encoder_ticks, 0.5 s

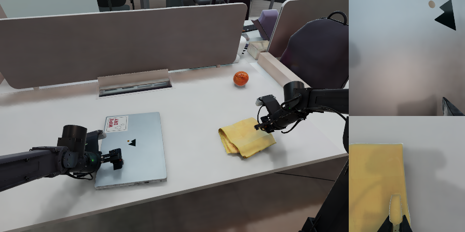R joints -22 103 69 -29 -14 -25, 403 -426 47, 46 6 -89, 10 -99 -1, 10. L joints -15 101 57 -12 15 -11, 390 151 28, 42 -39 -82, -21 -92 33, 88. Camera -31 31 605, 71 -17 -68, -24 -97 0
1797,3223,2828,1714,1891,1762,10,1879,3195,2696,1906,2221,1927,88

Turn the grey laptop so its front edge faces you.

1667,3334,2951,1681,1830,1636,0,1665,3148,2643,1951,2073,1659,88
